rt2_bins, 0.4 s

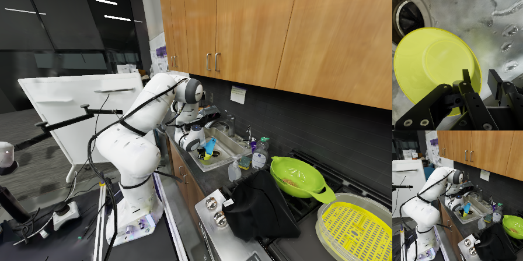R 478 323 42, 25 20 -95, -75 -59 -32, 30. Camera 38 -426 760, 40 78 -47, 88 -48 -4

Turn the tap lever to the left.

0 127 113 200 129 129 119 170
